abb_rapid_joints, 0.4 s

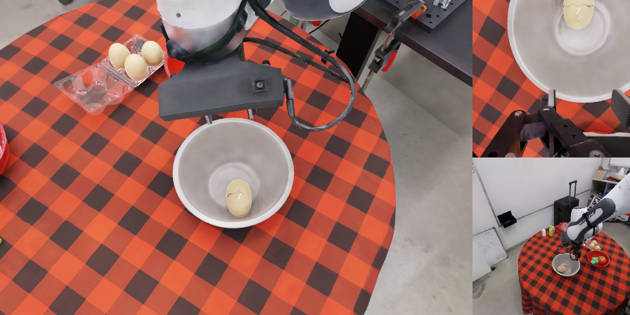R joints 16 37 -15 -113 21 141 117, 578 32 139, -11 9 -99, 75 -64 -14, 60. Camera 786 261 599, -32 -32 -89, -73 69 1
MoveAbsJ [16.4,36.7,-15.2,-113.0,20.6,141.0,117.4], vmax, fine, tool0;
g_MoveTo 60.3;

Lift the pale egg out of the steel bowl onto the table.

MoveAbsJ [18.6,52.6,-13.9,-87.9,19.2,128.6,125.8], vmax, fine, tool0;
g_MoveTo 60.0;
